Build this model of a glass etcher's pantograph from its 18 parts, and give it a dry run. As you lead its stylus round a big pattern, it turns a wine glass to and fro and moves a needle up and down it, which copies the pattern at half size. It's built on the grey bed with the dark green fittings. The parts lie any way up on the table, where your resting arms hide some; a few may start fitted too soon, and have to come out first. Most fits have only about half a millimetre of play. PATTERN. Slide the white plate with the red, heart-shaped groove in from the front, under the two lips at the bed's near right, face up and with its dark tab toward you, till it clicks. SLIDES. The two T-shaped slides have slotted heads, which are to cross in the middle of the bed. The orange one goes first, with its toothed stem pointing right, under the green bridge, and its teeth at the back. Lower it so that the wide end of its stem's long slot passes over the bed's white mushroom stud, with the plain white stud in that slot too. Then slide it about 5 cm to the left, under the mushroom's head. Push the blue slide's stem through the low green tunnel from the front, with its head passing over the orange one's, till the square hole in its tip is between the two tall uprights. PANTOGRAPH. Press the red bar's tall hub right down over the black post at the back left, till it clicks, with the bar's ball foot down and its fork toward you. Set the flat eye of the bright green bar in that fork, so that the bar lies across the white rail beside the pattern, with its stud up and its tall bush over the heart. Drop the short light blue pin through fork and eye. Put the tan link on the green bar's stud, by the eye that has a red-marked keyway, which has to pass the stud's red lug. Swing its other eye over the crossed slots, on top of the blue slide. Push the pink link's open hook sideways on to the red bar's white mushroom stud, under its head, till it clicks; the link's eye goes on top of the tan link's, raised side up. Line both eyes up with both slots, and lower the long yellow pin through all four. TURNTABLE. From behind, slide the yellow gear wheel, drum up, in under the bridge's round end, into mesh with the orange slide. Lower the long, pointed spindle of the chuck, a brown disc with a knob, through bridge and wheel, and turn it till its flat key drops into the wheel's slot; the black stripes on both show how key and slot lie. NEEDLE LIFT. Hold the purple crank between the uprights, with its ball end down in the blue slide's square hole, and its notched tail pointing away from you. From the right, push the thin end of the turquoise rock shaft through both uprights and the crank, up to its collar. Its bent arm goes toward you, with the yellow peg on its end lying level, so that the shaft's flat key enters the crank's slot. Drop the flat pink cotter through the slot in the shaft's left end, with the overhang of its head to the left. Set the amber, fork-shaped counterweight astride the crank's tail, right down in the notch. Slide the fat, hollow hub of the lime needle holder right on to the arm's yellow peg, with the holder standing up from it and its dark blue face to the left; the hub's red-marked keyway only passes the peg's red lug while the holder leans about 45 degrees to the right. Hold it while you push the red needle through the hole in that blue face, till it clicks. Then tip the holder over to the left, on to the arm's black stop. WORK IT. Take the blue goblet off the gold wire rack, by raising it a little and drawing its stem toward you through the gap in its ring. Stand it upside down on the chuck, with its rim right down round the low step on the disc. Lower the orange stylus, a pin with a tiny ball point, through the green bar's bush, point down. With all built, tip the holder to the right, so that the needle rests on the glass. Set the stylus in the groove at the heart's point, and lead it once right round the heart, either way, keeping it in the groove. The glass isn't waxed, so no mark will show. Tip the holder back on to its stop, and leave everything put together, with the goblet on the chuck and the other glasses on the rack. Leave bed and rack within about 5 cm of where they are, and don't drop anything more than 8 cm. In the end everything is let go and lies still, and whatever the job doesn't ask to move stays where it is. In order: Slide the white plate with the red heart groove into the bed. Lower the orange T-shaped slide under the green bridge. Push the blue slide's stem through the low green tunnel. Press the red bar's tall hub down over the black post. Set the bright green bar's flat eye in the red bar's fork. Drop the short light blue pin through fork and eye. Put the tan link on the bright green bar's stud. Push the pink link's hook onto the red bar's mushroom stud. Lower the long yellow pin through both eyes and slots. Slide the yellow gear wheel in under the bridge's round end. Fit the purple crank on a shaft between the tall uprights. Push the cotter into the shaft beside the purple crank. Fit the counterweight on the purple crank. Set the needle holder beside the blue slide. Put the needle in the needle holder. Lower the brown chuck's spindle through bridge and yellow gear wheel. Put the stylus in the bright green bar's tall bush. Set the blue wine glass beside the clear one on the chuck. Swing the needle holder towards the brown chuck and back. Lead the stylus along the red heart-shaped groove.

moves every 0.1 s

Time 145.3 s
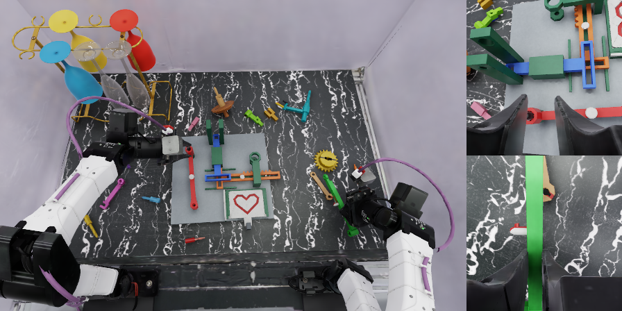C568 R582693285474583549594510533014 L470671320589543515505524403029

R466491489486498508490 L515481483512498510500
R467490490486498507490 L517479485512497510500
R466489491486498507490 L518482483512496510500
R460487492485495507490 L523483475512496511500
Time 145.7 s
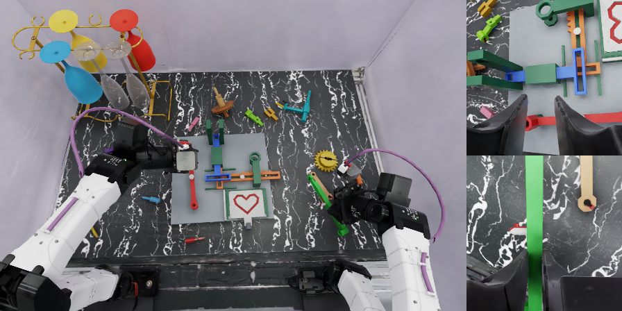C568 R570688284464585539590519540014 L477666313584550519501534406029

R467491492486497506490 L519484479511496508500
R469491492486498506490 L517482482512495507500
R467490492485497506490 L517486483512493508500
R459487493485494507490 L522487478513493510500
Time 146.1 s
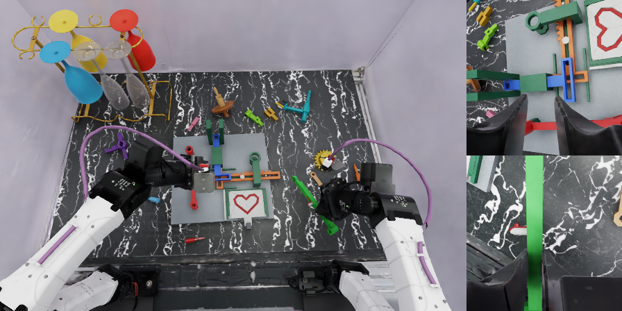C568 R559684284457586528584528546014 L484663303579556523496543410029

R467489494487496506490 L519486483511495507500
R467489493487497506490 L515486486512493507500
R465488493486496507490 L513490487513492508500
R458485494486494508490 L517492482514492510500
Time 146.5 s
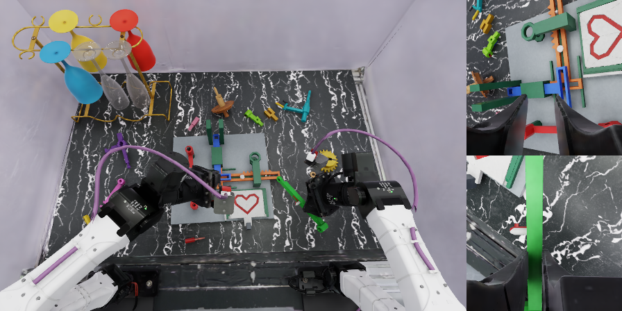C568 R549680284451585517579535551014 L492661296574560529491552415029

R464488494488495507490 L515492484512494507500
R465487493487495507490 L509495491512492507500
R464486493486495507490 L505498495513491507500
R457484494485492507490 L507499493514492508500
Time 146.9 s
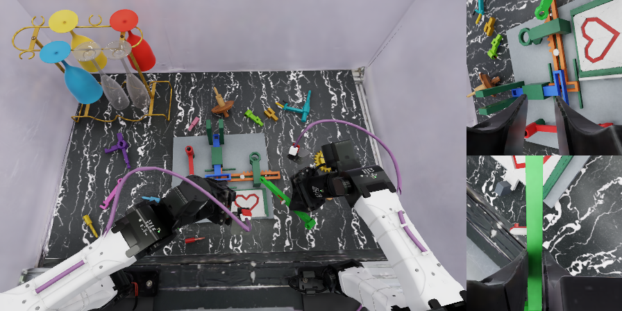C568 R538675285444583506571544555014 L496662289568564536486559421029

R456483494486492508490 L510502491515494509500
R460485493486493507490 L507502497514494508500
R467486492487495506490 L505504502513493507500
R478491492489497504490 L503502506510494504500
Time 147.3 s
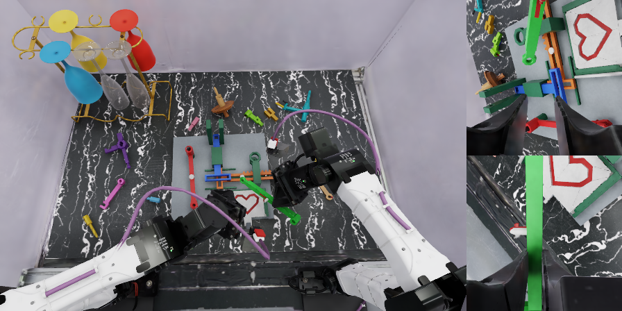C568 R526671285439579495562552558014 L499665285561567542480564426029

R482493492489498503490 L503499506510495502500
R485494492490498502490 L505496506510496501500
R484494493490497502490 L506496505510497501500
R485495492491497502490 L508496504509498501500
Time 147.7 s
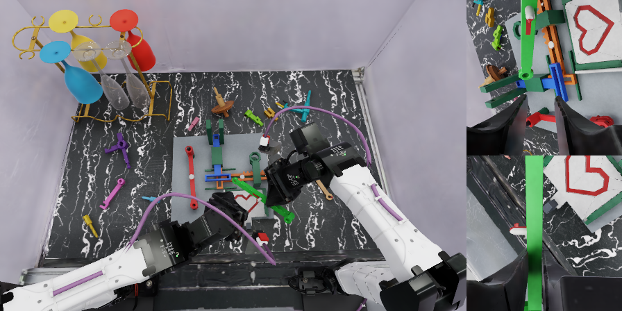C568 R521669285437577489559556558014 L499667284556568547478567429029

R488496492491498502490 L507496505508498500500
R489497492491499501490 L506495505508498499500
R489497493492499501490 L506495505508499499500
R489497493492499501490 L507495504508499499500
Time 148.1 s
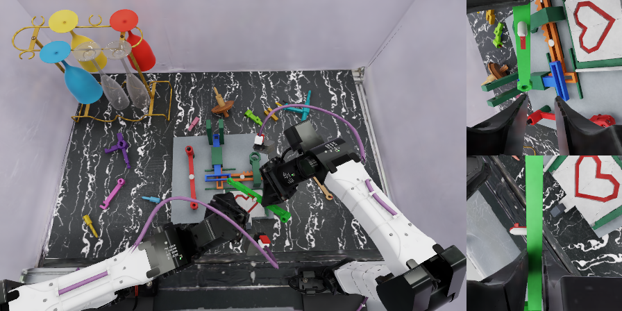C568 R518667285436575486556559558014 L499669284554568549477569431029

R490497493492499501490 L507494504507499499500
R493498493492499500490 L507493504506499499500
R495499493493500500490 L506493505506499498500
R497500492493500499490 L506492505505499498500
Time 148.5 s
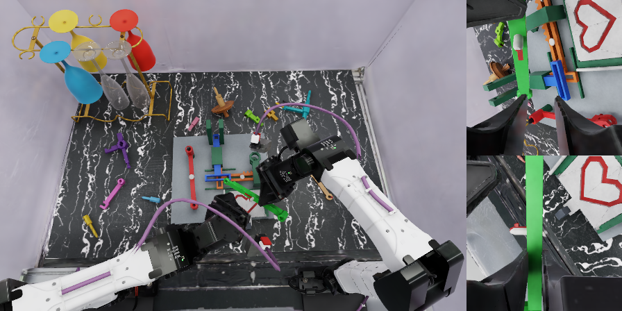C568 R517667285435574484555560558014 L499669284553568551476570432029

R498500492494500499490 L506492504505499497500
R498500492494500499490 L507492504505499497500
R498500493494501499490 L506493503504499497500
R498501494495501500490 L504495503503499498500
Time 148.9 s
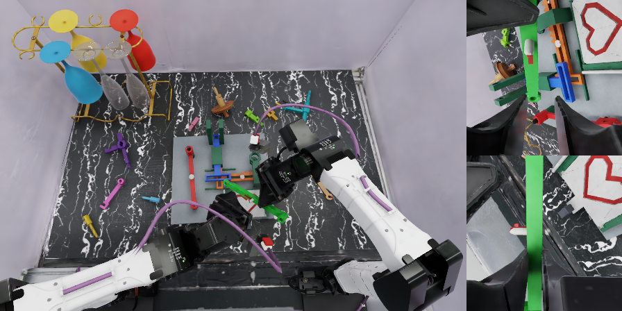C568 R516667284435574482555562556014 L500668285554565553478572435029

R499501496496501500490 L502497502
R500501498
hold
hold
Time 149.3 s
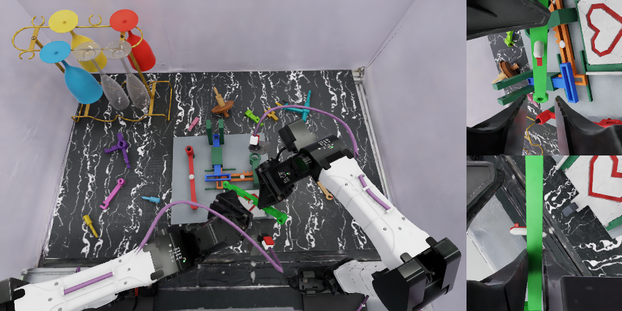C568 R516667284435574480555563554014 L501667286554564555479573435029

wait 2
L501502501
L503504503499501501500
L507506506
L510507508499502501500
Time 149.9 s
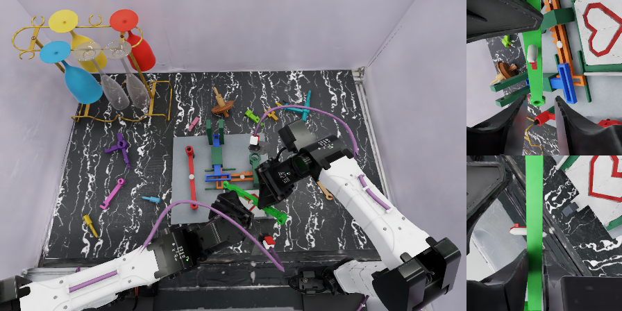C568 R516667284435574480555563554014 L501669286553565554476572435029

L512506510
L512502511
L511496510500501497500
L511494509500501496500
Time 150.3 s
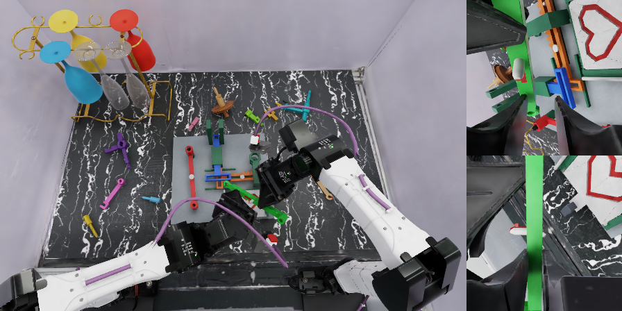C568 R516667284436574481556563554014 L503673287552567554474572435029

L511495509499501496500
R499499498 L512497510499501496500
R498499497 L512496510499501496500
R497498496 L512496510499501496500
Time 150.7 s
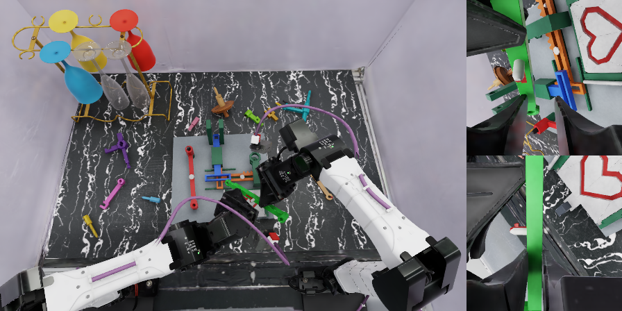C568 R517668285437576483558561554014 L504674289551567554474572436029

R496496495499498503490 L513497510499501496500
R495495495498498503490 L512495509499501496500
R495494494498498503490 L511494509499501496500
R495494494498498504490 L510493508499501496500
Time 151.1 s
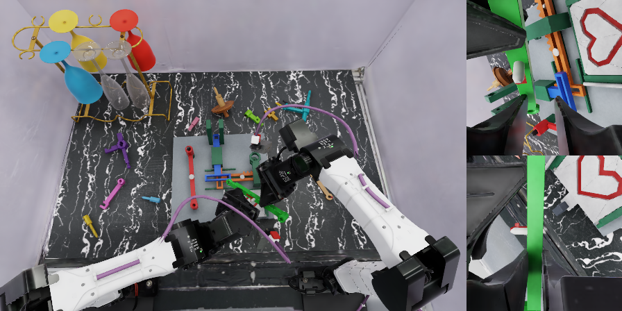C568 R518669285438576483559560554014 L504675289551567554474572436029

R494493495499498504490 L510492507499501495500
R494493495499498504490 L510492507499501495500
R495493495499498504490 L510492507499501495500
R495494495499498504490 L510492507499501496500
R495494494498498504490 L510493506499502496500
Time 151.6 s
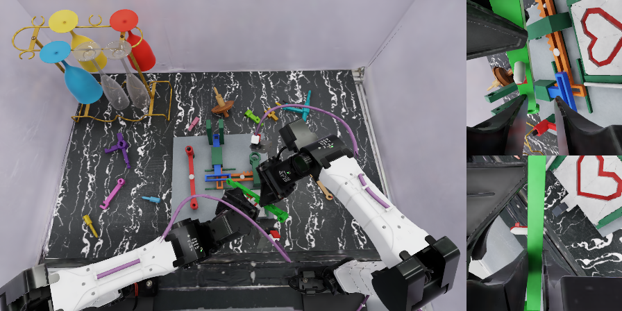C568 R518669286438576483559560555014 L504675290551567554474572435028

R495494494498498504490 L510493506499502496500
R495494494498498503490 L509493505499502495500
R495494494498498503490 L509493505499502495500
R495493494498498503490 L510493505499502495500
R495493494498498503490 L510493505499502495500
R495494494498498503490 L509493505499502496500
R495493494498498503490 L509493505499502495500
R495493494498498503490 L509493505499501495500
R495493494498498503490 L509493505499501496500
R495493494498498503490 L509493505499501496472
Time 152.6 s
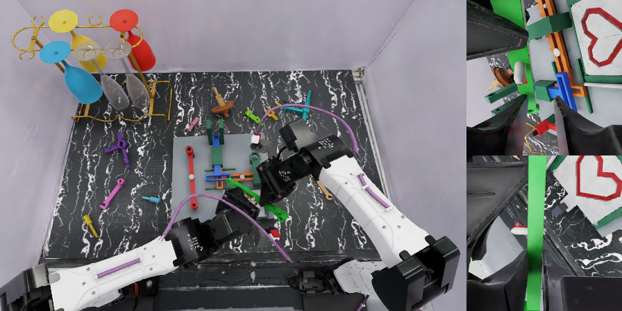C568 R518669285438576483559560554014 L505675290551567554474572435023

R495493494498498503490 L509493505499501496472
R494493495499498504490 L508495503499502496482
R494494497500498504490 L505500501498502498500
R494494498500498504490 L505500501
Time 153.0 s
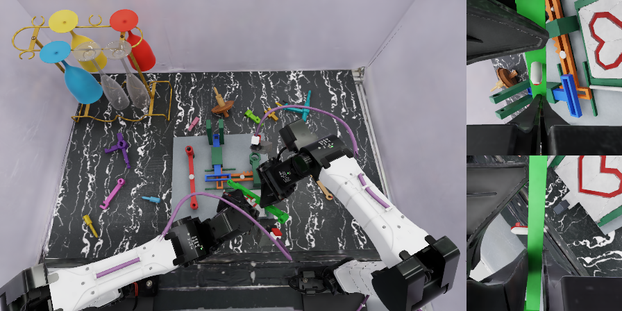C568 R518669285438576482559560554014 L506673291553565554476573436000

R494494498500498504490 L505500501
R494494498500498504490 L505500501
R494494498500498504490 L505500501
R494494498500498504490 L505500501
R494494498500498504490 L505500501
R494494498500498504490 L505500501
R494494497500498504490 L505500501
R494494498500498504490 L505500501
R494494498500498504490 L505500501
R494494498500498504490 L505500501
R494494498500498504490 L505500501499501498528
R494494498500498504490 L505500501499501498528
R494494498500498504490 L503498499499501498524
R495494500501499504490 L499498495
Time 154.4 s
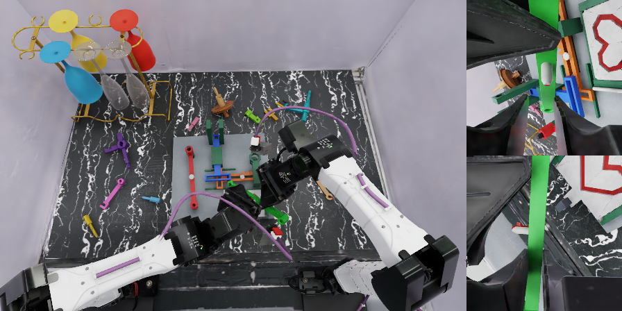C568 R518669284438576481559561553015 L506672291553564555477574437027

R494493501502499504490 L495495492
R494493501502499504490 L491491488
R495494501502499504490 L488487485
R497495501501500503490 L486485484
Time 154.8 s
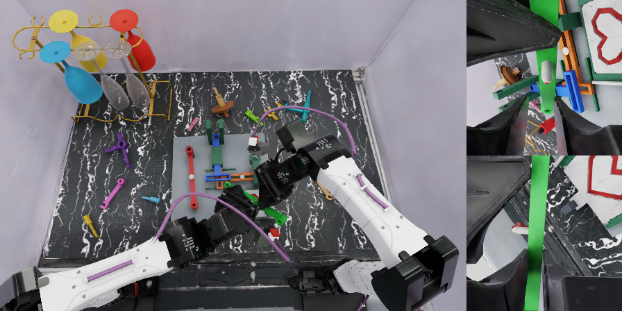C568 R516667283436574479556563554015 L504670290553565555476573436027

R501498502 L488487485
R504501504 L489489485
R506504506503502497490 L492493487
R508506507503502495490 L494496489
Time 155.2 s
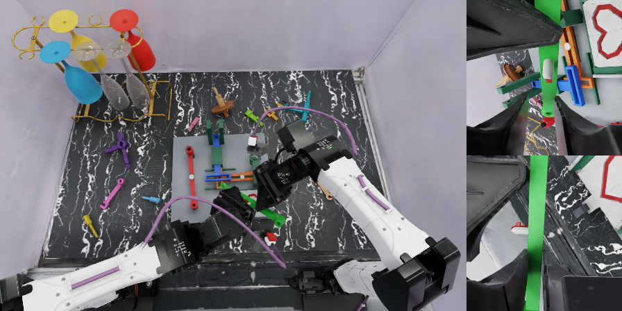C568 R514665282432570477552567553014 L502667288554564554476574437027

R508508508503502494490 L494499491
R508509508503502494490 L494501492
R508508508503502494490 L494501492
R508508507503502495490 L494501492
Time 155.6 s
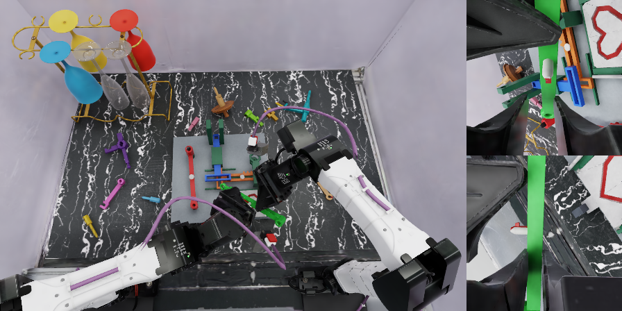C568 R514665282433570478552567554014 L502667287555564554476574437027

R507508507503502495490 L493501493
R506508506502502495490 L493501496
R505507504502501496490 L494502498
R504505503501501497490 L496503499
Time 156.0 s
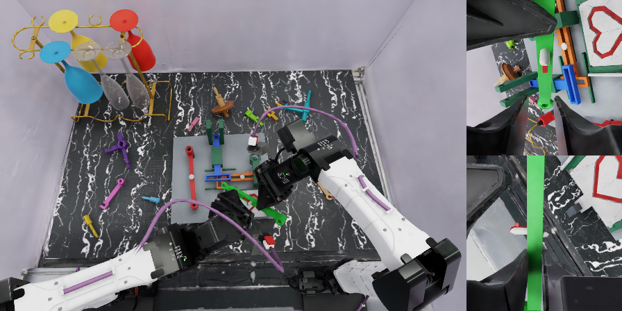C568 R515666283435573480554564555014 L501666286555564553477573436027

R502504501 L498504500
R501502500 L499502500
hold
hold
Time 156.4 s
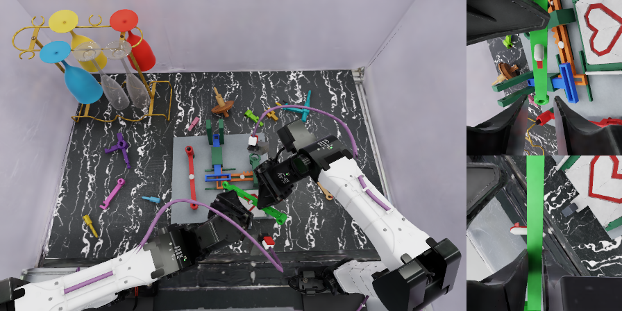C568 R516667283436574481555562556014 L501667286554565553477572435027

hold
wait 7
L501500501500501499519
L502501502501501498519
L503502503502501496513
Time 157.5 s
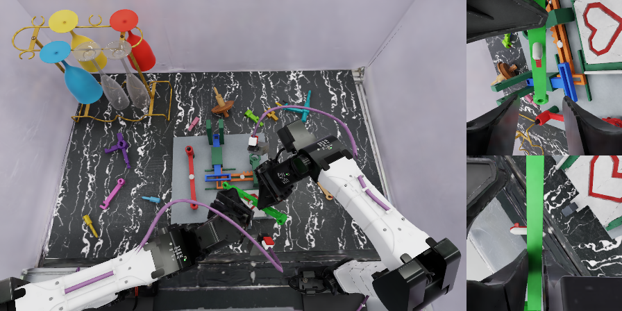C568 R516667283436574480555562555014 L500668286554566553476572435045

L504501504504502493500
L506498505504502492500
L507493506505502491500
L509488506504502491500
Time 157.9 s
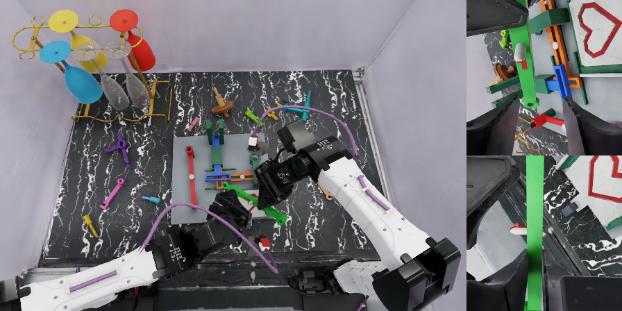C568 R516667283436574480555562555014 L500671285556563554477574436045

L508487505504502493500
L506489504503502494500
L505490504502501495500
L504491504502501496500
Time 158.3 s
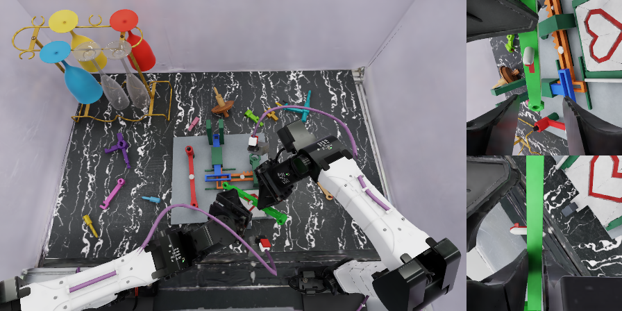C568 R516667283436574480555562555014 L501670286558560554480576438045

L503492503501501497500
L502494503
L502496501
L501498501
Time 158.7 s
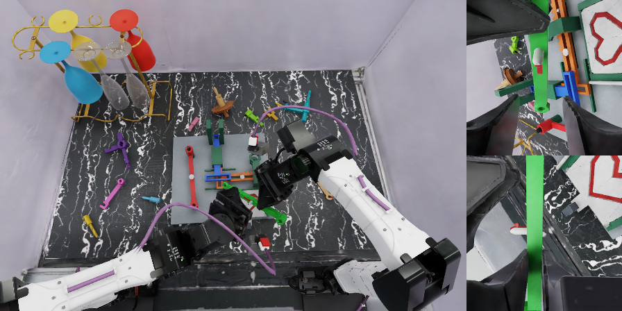C568 R516667283436574480555563555014 L502669287560559554481577439045

L501499500
hold
hold
L502500501499499501483
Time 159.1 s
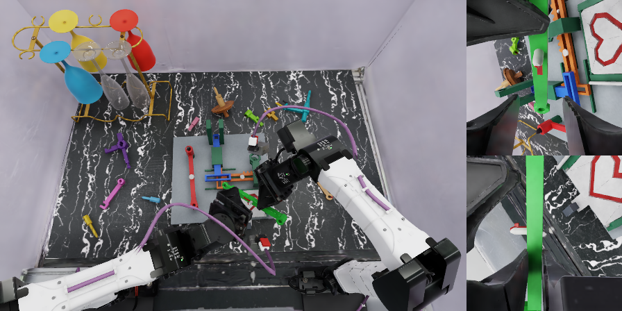C568 R516667283436574480555563555014 L502669287560559554480577439043

L504501502499498502483
L506503504498498503487
L508506505498498504500
L508508507498497504500
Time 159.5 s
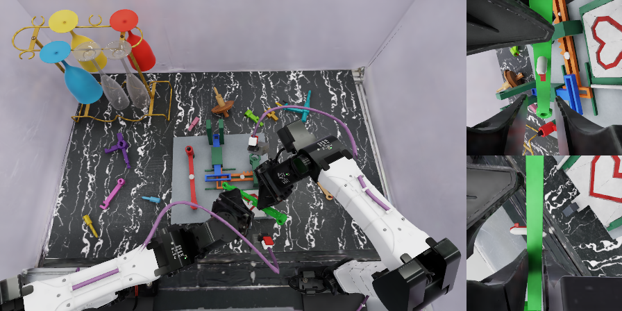C568 R516667283436574480555563555014 L504669287560559554480576439029

L506510507498497505500
L504508506498497504500
L504506506498497503500
L504506506498497503500
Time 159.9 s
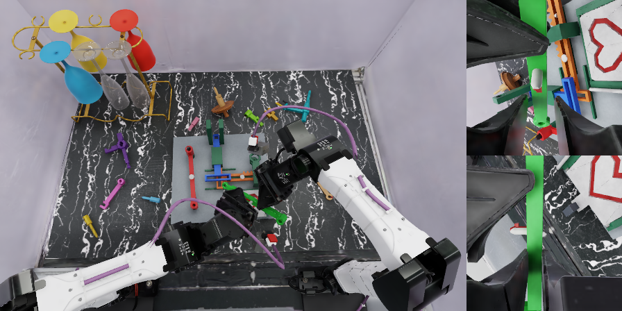C568 R516667283436574480555563555014 L505671289558561554478575438029

L504506506498497503500
L504506506498497503500
L503506506498497503500
L502504505498497503500
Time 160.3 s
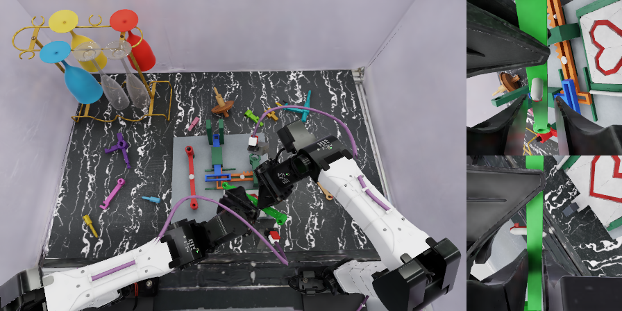C568 R516667283436574480555563555014 L506672290557562554478574437029

L501504504498498503500
L500503502498498502500
L499504502498498502500
L499504502499498503500
L499504501499498503500
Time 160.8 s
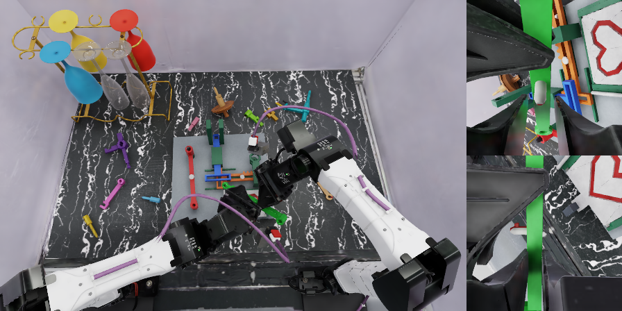C568 R516667283436574480555563555014 L507673290556563554478574437029

L499503501499498502500
L499502501
hold
hold
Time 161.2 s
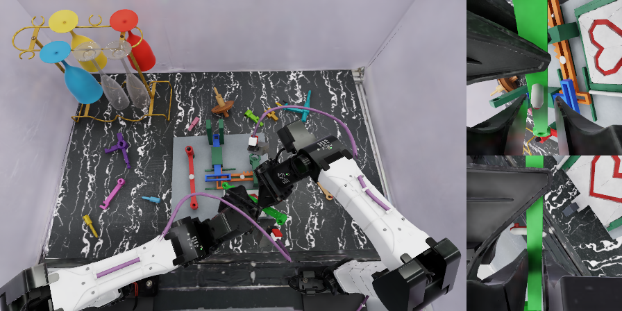C568 R516667283436574480555563555014 L507673290555564553477573436029

hold
L499500500500499500471
L500500500500499500471
L500500500500500500482
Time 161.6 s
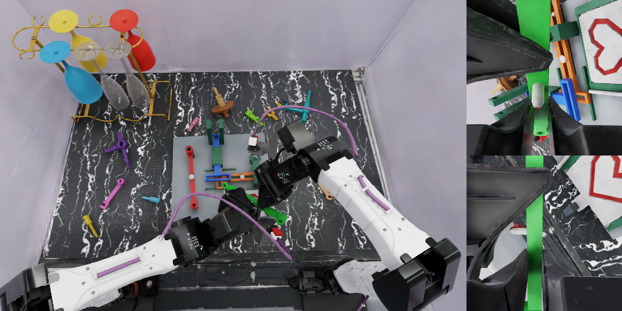C568 R516667283436574480555563555014 L507673291555564554478573435014

L500500500500500500487
L500500500500500500487
L500500500500500500487
R500501500500500500517
R500501500500500500517
R503498501500501500516
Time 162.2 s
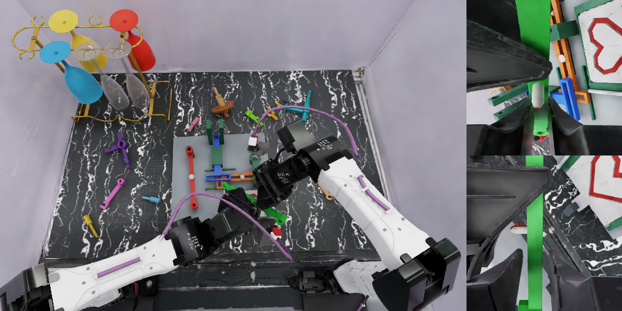C568 R516667283436574480555563555029 L506674291554565554477573435014

R505495502501502500500
R509490503503503501500
R512485503505503502500 L501498500
R514480503506503502500 L501498500
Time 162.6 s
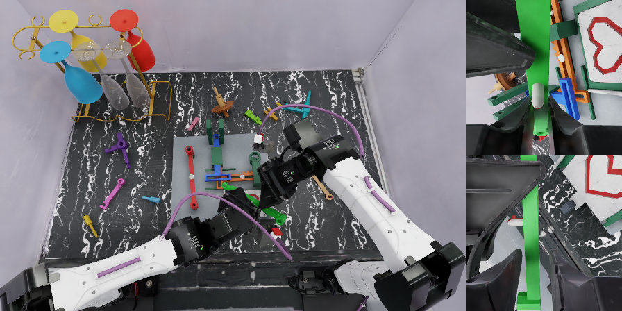C568 R518665284434574483557563553030 L506674291554565554477573435014

R515479503506503502500 L501498500
R512481503506501502500
R509483504507500502500 L501498500
R505485504507499502500
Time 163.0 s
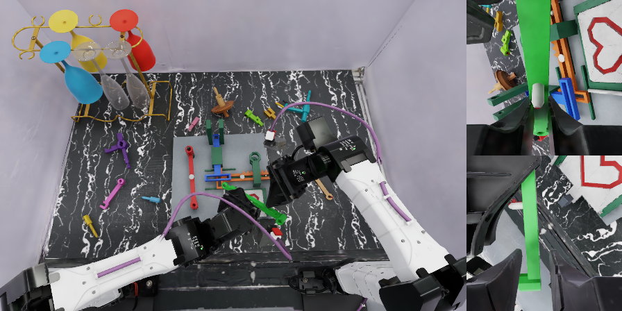C568 R522662284433573488559562551030 L506674291554565554477573435014

R502488503506498502500
R500490503505498501500
R499491504505498501500
R499492505505498501500
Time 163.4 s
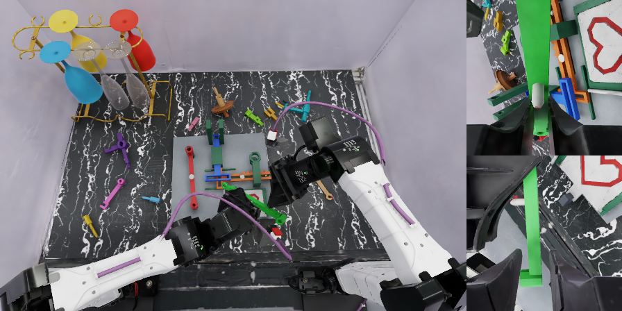C568 R523661284433573488559562552030 L506674291554565554477573435014

R499492505506498501500
R499493504505498501500
R500496502503498501500
R500498501
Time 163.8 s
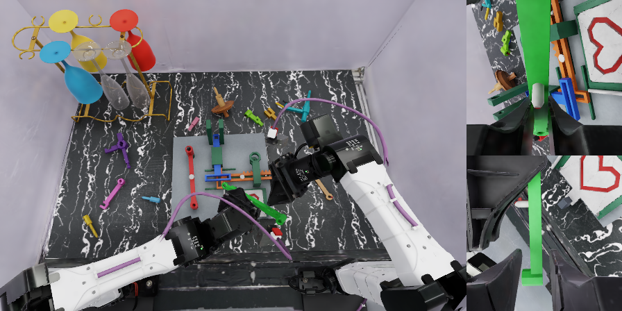C568 R523659285432573490557561555030 L506674291554565554477573435014

hold
hold
hold
R502498499501499499500 L498502499498499501490
R505495498502497497500 L496505497496498502490
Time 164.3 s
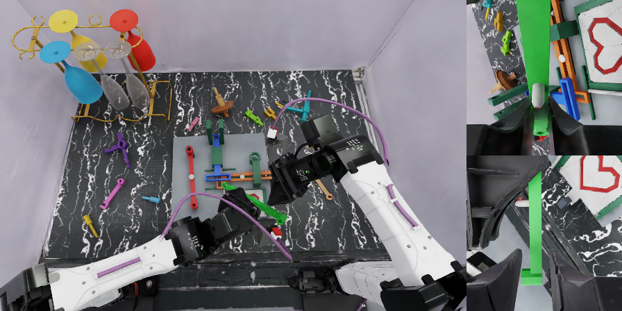C568 R523658285433573490557560556030 L507673291554565554478573435014

R510490495505492494500 L490511494491495505490
R515486493507488491500 L484519491487493508490
R522484489508484487500 L477528487482491512490
R528485486509482484500 L472536485478489515490
